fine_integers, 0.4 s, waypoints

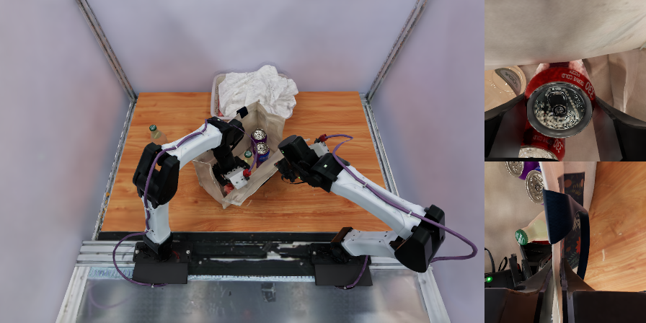R 246 -92 206, 65 14 -74, -55 -57 -60, 5. L 252 74 93, -35 -26 -90, -57 82 -1, 66. Camera -184 13 970, 50 2 -87, 1 -100 -2
24604,-9217,20550,-23243,11170,-7814,454,25160,7438,9296,8079,-25873,2022,6581

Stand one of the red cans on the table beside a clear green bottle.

24584,-9246,20527,-23238,11177,-7815,0,24858,7901,16558,9146,-25458,2416,2509
